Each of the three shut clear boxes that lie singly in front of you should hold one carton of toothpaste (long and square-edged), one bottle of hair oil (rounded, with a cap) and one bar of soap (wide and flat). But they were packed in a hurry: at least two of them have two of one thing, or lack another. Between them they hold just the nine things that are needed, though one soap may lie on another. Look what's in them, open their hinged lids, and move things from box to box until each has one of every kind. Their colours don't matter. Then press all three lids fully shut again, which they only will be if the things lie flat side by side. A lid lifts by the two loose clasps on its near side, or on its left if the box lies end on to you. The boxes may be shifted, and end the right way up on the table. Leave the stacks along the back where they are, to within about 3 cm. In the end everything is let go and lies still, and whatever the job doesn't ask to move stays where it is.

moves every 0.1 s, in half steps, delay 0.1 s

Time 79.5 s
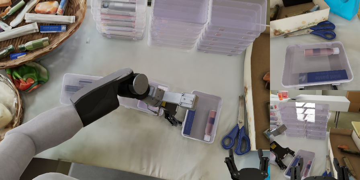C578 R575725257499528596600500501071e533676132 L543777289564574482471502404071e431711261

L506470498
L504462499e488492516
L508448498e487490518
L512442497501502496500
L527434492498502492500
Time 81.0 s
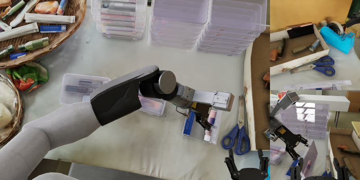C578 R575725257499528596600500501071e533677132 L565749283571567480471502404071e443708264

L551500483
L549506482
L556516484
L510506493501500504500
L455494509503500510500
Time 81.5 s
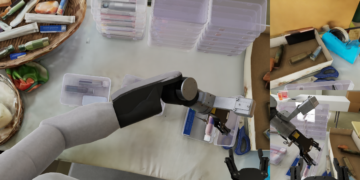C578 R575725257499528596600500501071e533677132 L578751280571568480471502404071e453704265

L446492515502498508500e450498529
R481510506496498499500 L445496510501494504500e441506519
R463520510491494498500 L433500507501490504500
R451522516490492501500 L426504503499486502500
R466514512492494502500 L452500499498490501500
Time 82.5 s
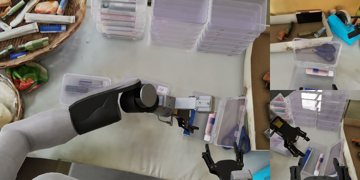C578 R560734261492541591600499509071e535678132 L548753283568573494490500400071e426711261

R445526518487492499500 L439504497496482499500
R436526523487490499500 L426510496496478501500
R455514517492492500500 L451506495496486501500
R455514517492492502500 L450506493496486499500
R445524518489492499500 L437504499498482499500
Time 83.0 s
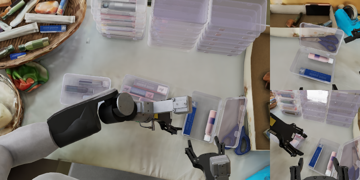C578 R549740265488551585599499515071e537681134 L534754283568573503505499400071e414714252

R435526521487490499500 L424512495496480501500
R452514516492492502500 L451506495496486501500
R454514520494492500500 L449506496496486501500
R445526518489490499500 L437506499498482501500
R433526521488490501500 L424512497496478501500
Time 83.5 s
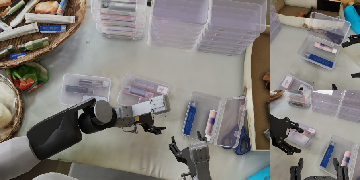C578 R537747268483560578598500521071e540688138 L519756283566574512520497402071e403713240

R457516517492492500500 L451506495496486499500
R455516517492492500500 L451506495498486501500
R449528517487492499500 L438504501498482501500
R435528521487490499500 L426510496496478501500
R455516517494492500500 L449506498498484501500
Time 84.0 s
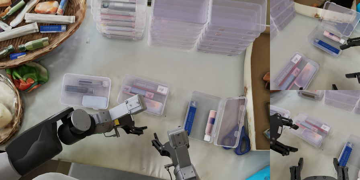C578 R524754272478569569596502528071e542697146 L504758283563575521535496407071e393710228

R453516518492492502500 L450506493496486499500
R447528517487492499500 L437506499498482499500
R436526523487490499500 L425510499499478502500
R455516517492494500500 L449508496498486501500
R461512517494494500500 L451506495496486501500
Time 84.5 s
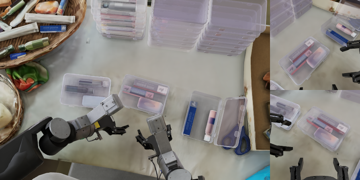C578 R512760276475575561594505534071e541706156 L489760283558576529549495413071e386704215

R458520514492494500500 L435506500496482501500
R451522516490492501500 L425508499498478501500
R463514510494494500500 L448508498498486501500
R482502509 L448508494496486501500
R494500502 L438506501498482501500
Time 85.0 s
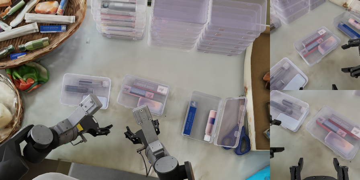C578 R504764278472579554593507537071e539711164 L474762283553577535561494421071e381697205

L433508498499482502500
L447506496498484501500
L460504497498488501500
Re489500497 L466504499498490501500
Re487500498 L471502502500490500500
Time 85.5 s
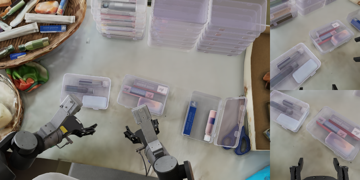C578 R503764279472579554592506538071e539712165 L461764283547578540571494430071e379690197

L477500500500492500500
L481500499
L486500502499496498500
L486500502500494500500
L485502500
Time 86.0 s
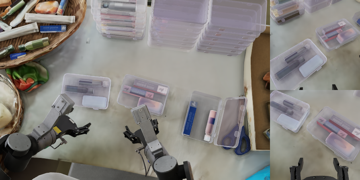C578 R503764279472579554592507538071e538712164 L456765283545578543574494433071e379688194

L485500500500496500500
L488498501
L494500500
hold
hold
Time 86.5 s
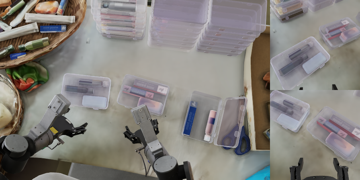C578 R503764279472579554592507538071e538711164 L454765283544579544576494435071e379687193

hold
R505520503507500502500 L502514499505496495500
R507538504514498506500 L502528501510494491500
R509560495509498504500 L500548494505498495500
R510568491 L500554494501500498500
R506546500 L502538506
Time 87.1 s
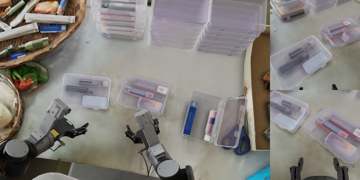C578 R504771280469574560592506539071e538710162 L454771283546574548577494436071e380688192

R507524510 L504524513
R506504521 L505510517
R506500519 L504504515
R504498513 L503498512
R503498510 L502498508
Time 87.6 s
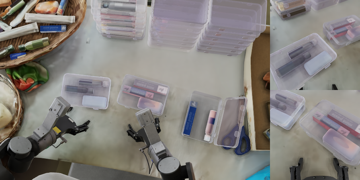C578 R505776282469574560592506539071e538711164 L454776286546574549577494436071e382691194

R500490506 L502490506
R499484504 L503484503
R499470504 L503472503
R499462504 L501462502
R500452508504500501500 L500450506
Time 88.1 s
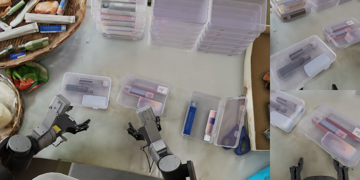C578 R505774283470574559592506539071e538712165 L455773287547574548577493436071e382691194

R503448510 L501444510504500499500
R509440523507498502500 L504434528509500495500
R513430540511498503500 L503430541509500493500
R521428560513500502500 L504430559509500493500
R522432571511500503500 L506432571511500495500
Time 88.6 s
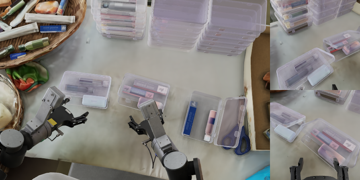C578 R507759288467570563591507540071e540713167 L455758293549571551577493436071e380689194

R524448576509502502500 L507448577510500497500
R522460577506502500500 L509464576506500498500
R518474562 L506474565
R521484565 L507484567
R520494571 L508494573
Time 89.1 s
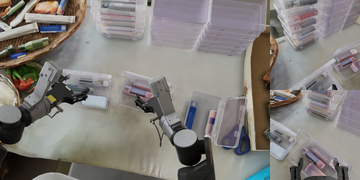C578 R512750304467567566592506540071e543717182 L457748309550567554577494436071e382697204

R517496558 L508498556
R515502554 L507506552
R517514558 L508518556
R506504513498498499500 L501508510495502504500
R489492462493496496500 L495496454491504507500
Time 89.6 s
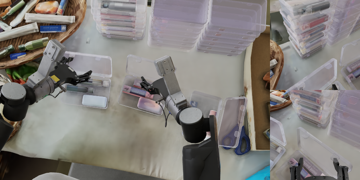C578 R515751317467568566592506540071e545719194 L458750323550568554577494436071e384703216

R485492454493496498500 L496492449495504505500
R489502462495482495500 L491502463496516509462
R494510464496470493500 L484508467494528516462
R503512474497464490463 L479510477495534520473
R505514482497464490462 L481512485497534518492
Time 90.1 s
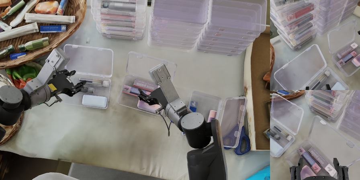C578 R512752307460572557585506553065e553717192 L456750312551575542567497426038e377696218

R511516487497464490475 L481514491497534518500
R509516489497464490493 L481516493497534518500
R511516495499466490500 L483514499499534517500
R509514495499466490500 L483516499499534517500
R511516495499464490500 L483514499496536516500
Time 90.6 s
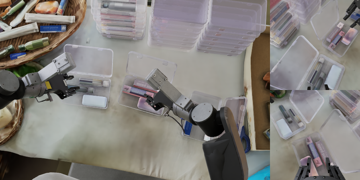C578 R512756303448576540563502577033e568711200 L452754309550583524541502409033e368686232

R513516496500464492500 L483514499496536516500
R514516498498466492500 L482514501499534517500
R512516499498468492500 L484514501498532515500
R509508502500480494500 L490506503500520508500
R509506502500488494500 L493504504500516508500
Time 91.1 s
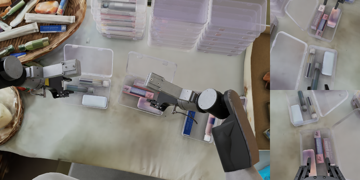C578 R514759302443579523538501593033e575706210 L448758308543590507512502401033e366679245

R505506496499486496500e523478523 L491508496498520509500
R506508498499484496500e525474528 L492508500498520509500
R511506501501490496500 L494506502500512506500
R507500502 L496504501500514506500
L493508498498520509500
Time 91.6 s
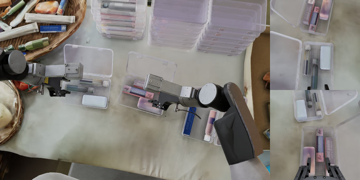C578 R514761301443580517528500596033e579702214 L446760307537593500497501400033e367679249

L496506501499514504500
Re514486506
Re514486506
R506502500
hold
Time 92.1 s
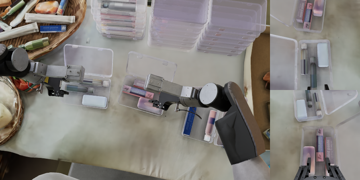C578 R515761301443580516527500596033e580701215 L445760307534594497489500401033e368679251

hold
hold
hold
hold
hold
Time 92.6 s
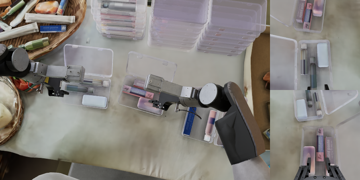C578 R515761301443580516527500596033e580701215 L445761307534594497489500401033e369680252

R472506512 L500512508500502508495
R446510522 L500526515502504514495
R445506518 L506520513500504508500
R445506520 L502522508499502504500
R439510526 L500530508501500504500
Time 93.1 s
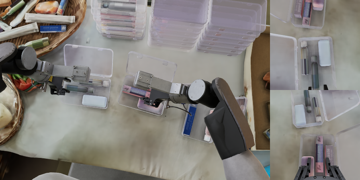C578 R507763304443581517528500596033e575703220 L445765309528596496486500401029e372682254

R426508525 L501536504501500504500e511504516
R440524521 L502532501e506500515
R451540518 L500528500
R473542508 L498526501
R488532501 L500524500
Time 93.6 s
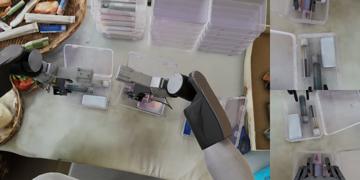C578 R494769310443581517528500596033e566706226 L445772310526597497486500401029e374684256

R496526499 L500518500
R495524497 L499512498
R495518497 L499506498500500500484
R495514497 L499502498500500500484
R495508497500500500478 L500502500500500500490
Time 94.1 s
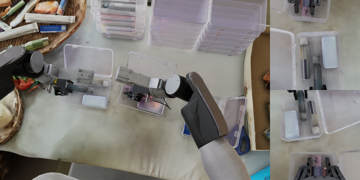C578 R494774310443581517528500596033e564707227 L445775310526597497486500401023e375685256

R495504495500500500478 L500502500500500500491e498494507
R495502497498500501486 L500500500500500500491e498492507
R495502497498500501490 L498500499498500501491
R495502497500500500490
R497502497500500500490
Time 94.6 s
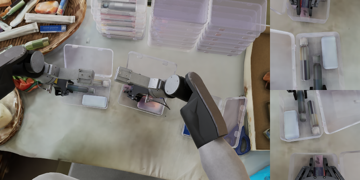C578 R494775310443581517528500596022e564707227 L446775310526596496486500401022e374685257

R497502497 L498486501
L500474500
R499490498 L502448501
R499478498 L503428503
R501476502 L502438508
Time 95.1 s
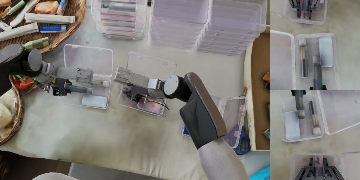C578 R493774310443581516528501596022e564707227 L445769309525597495486499401022e372681257

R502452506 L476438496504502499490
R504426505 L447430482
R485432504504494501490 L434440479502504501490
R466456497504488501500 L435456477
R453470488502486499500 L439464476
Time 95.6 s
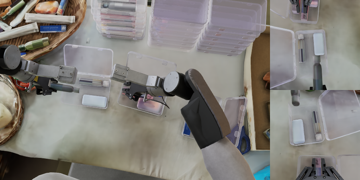C578 R491763308443581515526501597012e566705227 L435754306526596496485500401022e364667253

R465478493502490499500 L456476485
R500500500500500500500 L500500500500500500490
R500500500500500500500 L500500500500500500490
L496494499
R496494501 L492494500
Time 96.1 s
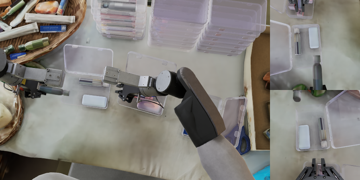C578 R486761306442581511521501598012e565705229 L428752304525597496485500401022e361658250

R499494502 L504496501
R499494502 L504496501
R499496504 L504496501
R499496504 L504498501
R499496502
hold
